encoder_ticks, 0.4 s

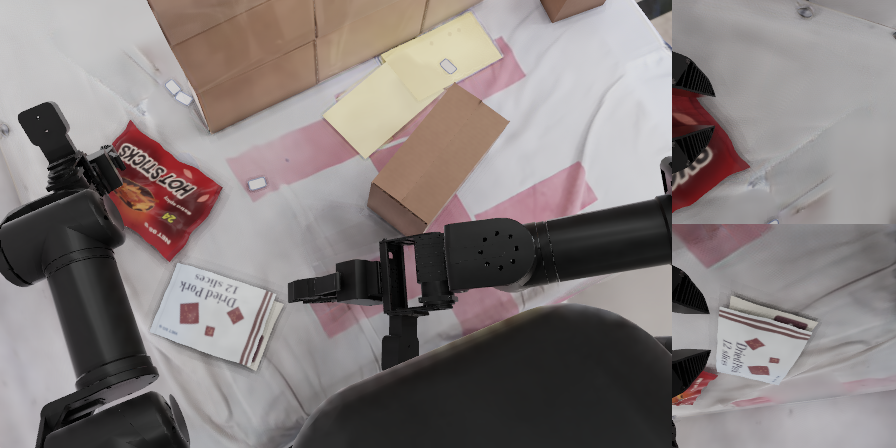R joints -24 -45 81 -107 61 4 18, 271 29 89, 30 71 -64, 25 59 77, 29. L joints -33 4 -5 -57 7 48 3, 626 239 60, 61 0 -79, 0 -100 0, 25. Camera 152 29 976, 21 -10 -97, -44 -90 0
1776,1535,2965,828,2739,2097,2253,29,1676,2094,1994,1396,2128,2590,2081,25

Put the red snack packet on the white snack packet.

1776,1535,2965,828,2739,2097,2253,30,1630,2110,1931,1516,2203,2526,2107,24
